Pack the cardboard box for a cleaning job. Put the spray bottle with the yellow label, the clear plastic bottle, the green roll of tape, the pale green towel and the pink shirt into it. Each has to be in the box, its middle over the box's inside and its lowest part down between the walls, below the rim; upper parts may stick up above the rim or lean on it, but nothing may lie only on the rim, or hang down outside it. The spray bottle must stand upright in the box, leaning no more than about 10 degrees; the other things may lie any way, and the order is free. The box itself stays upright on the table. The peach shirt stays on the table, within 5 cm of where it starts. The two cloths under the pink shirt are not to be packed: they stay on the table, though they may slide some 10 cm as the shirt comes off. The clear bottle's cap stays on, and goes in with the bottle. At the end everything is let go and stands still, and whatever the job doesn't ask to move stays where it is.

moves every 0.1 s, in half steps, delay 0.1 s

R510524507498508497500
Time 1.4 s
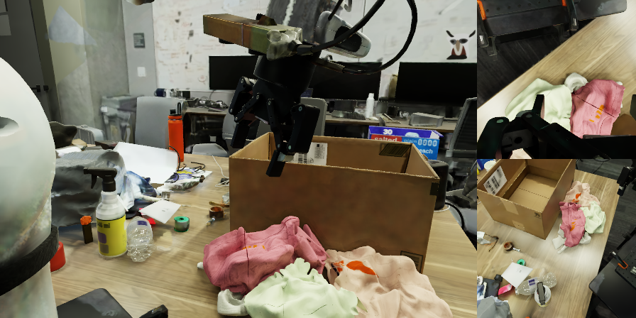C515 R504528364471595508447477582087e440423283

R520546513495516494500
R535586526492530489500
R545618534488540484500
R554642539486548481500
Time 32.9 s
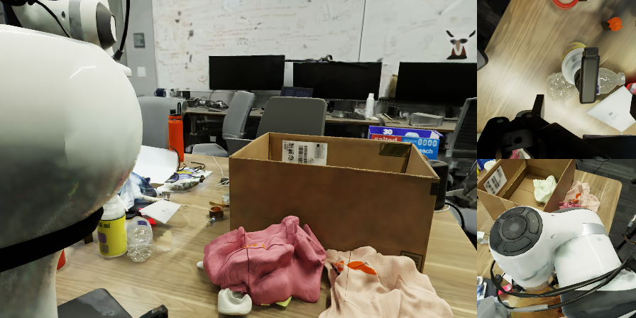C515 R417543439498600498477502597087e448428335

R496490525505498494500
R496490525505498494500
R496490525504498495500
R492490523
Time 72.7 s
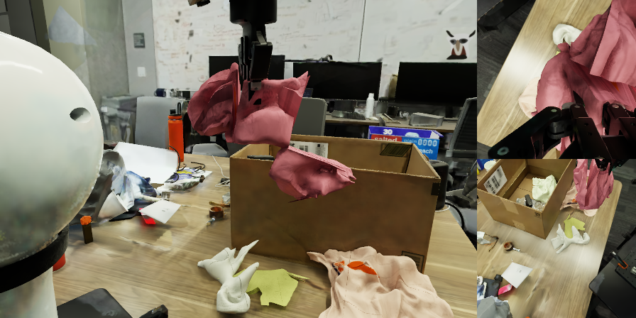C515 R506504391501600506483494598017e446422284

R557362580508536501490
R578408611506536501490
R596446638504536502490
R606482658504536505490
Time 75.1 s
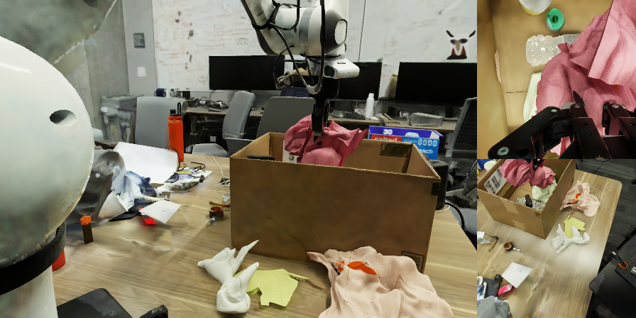C515 R554543463502599514539487591017e490453354

R519608518494502492490
R518608517493502490490
R515610516493502490490
R514606515493502490490
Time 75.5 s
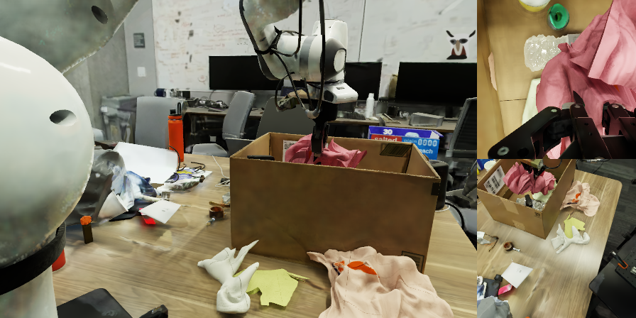C515 R554556464501599512539488591017e492459357

R513608510491502492490
R517600502491502492490
R522592496491502492490
R524586492491502492490
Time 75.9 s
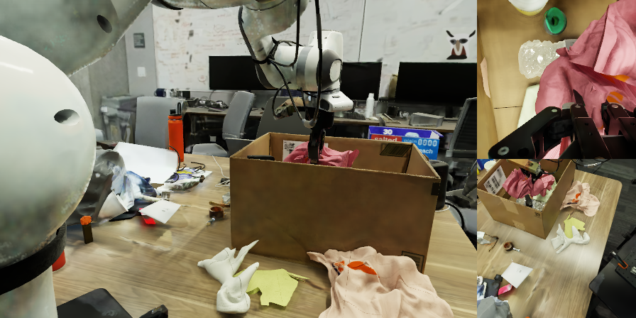C515 R553560467501599513538488592016e492462359

R526582488491504492490
R525580486491504492490
R526578485491504492490
R526578485491504492490
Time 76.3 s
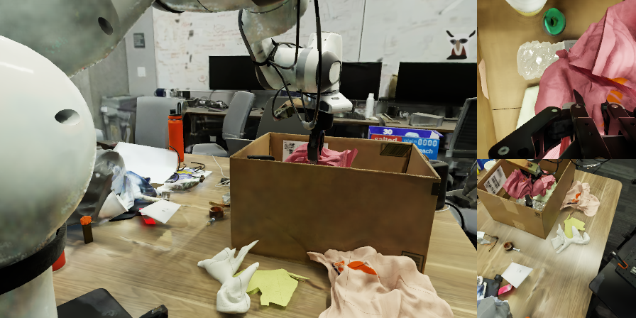C515 R553561467501599513539488591016e492463360

R526578485491502492490
R526578485491502492490
R526578485491502492490
R526578485491502492490
R526578485491502492490
R526578485491502492490
R526578485491502492490
R526576485491502492490
R500500500500500500490
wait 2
R499512496
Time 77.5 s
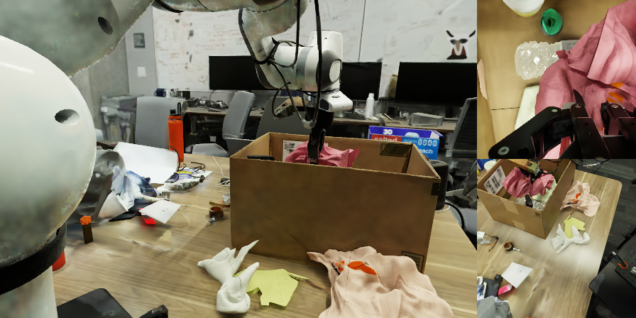C515 R553559468501599514539487591016e492463359

R496518495
R496518495
R495518496
R496516498
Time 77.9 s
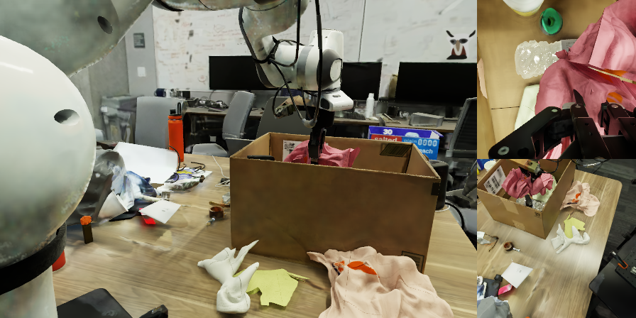C515 R553559468501599514539487591016e492462359

R496512498
R498510497
R499508498
R500506497
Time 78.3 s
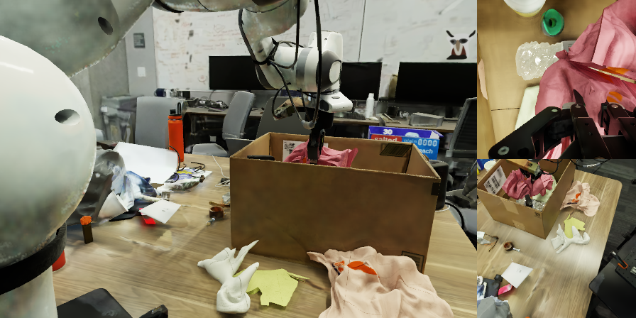C515 R553560468501599513538487591016e492463360

R502506496
R503504498
R503504498
R503502498
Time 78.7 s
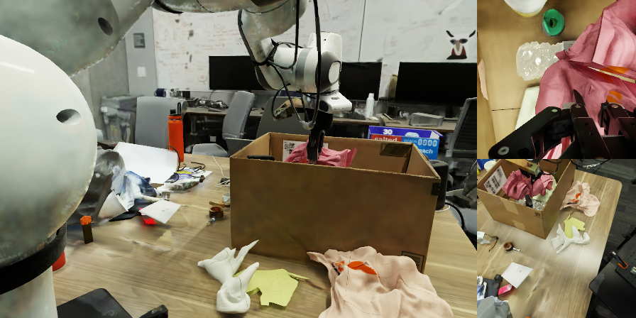C515 R553561468501599513538488592016e492463360

R503502498
hold
hold
hold
hold
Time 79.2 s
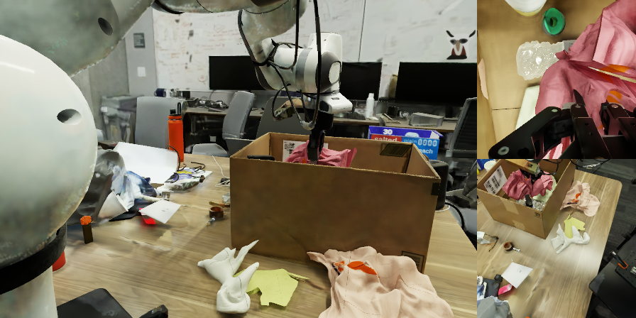C515 R553561467501599513539488591016e492463360

hold
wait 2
R500510500494502485490
R498518501486502471490
R500528503480504457490
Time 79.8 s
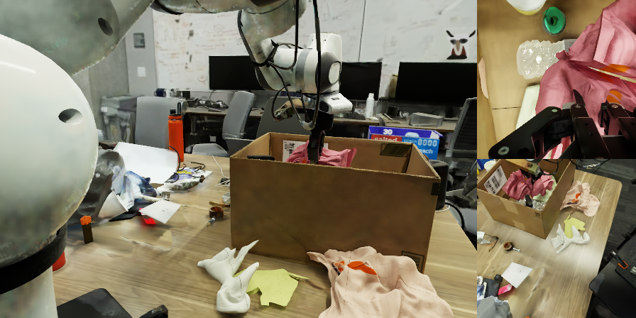C515 R553561467503599512538488592016e491463361

R498532507477506450490
R497532510479506446490
R500528510480506447490
R503516510488504461540
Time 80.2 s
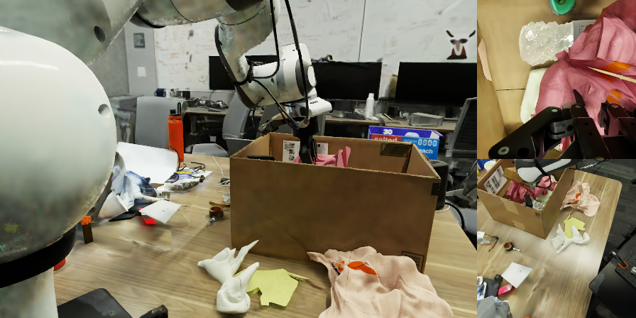C515 R552567466525597498537492592016e483466366

R506504511496502475540
R508492511502500486540
R514482512506500491540
R510474517507500492540
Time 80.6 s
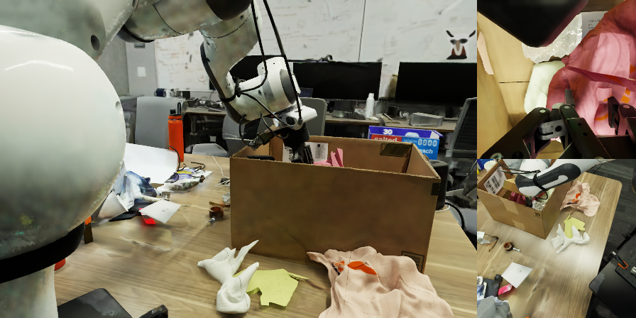C515 R552571465535593492538494592037e479468370

R506474521507498492540
R500478517506498495537
R497482512503498498528
R493488508503500500520
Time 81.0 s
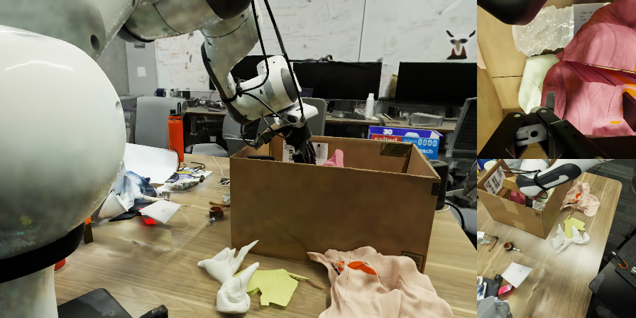C515 R554569467538592494537491592072e479468369

R492494503501500502511
R494500499
R498504497
R501504494
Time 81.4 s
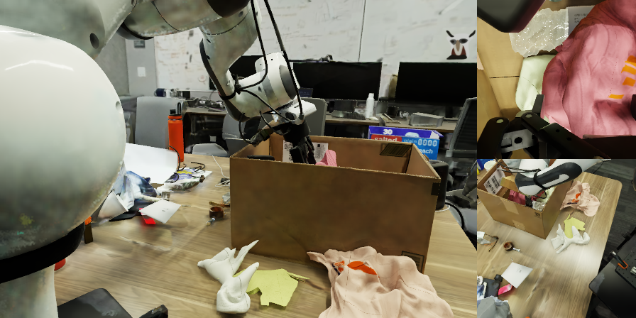C515 R553567468538592495537489592087e478468369

R501504494
R501504494
R501504494
R499504496
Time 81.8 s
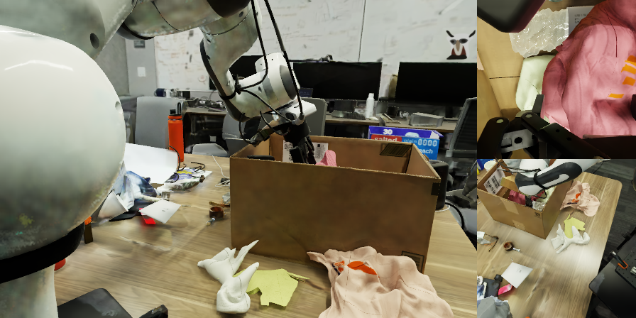C515 R553567468538592495537489592087e479468369

R499504496
R499502496
hold
hold
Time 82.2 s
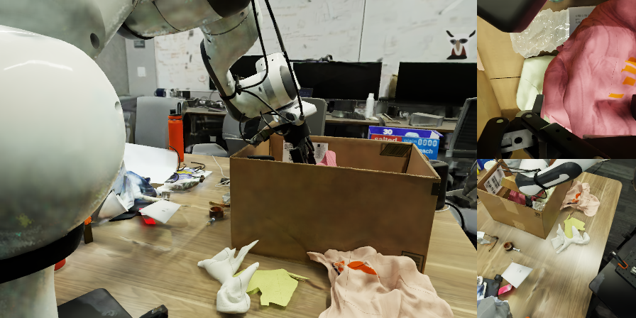C515 R553568468538593495537490592087e479467369

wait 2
R496472495501500504500
R492444496503500508500
R484398492505498516500
R475362486508498524500
R460338473511496532500
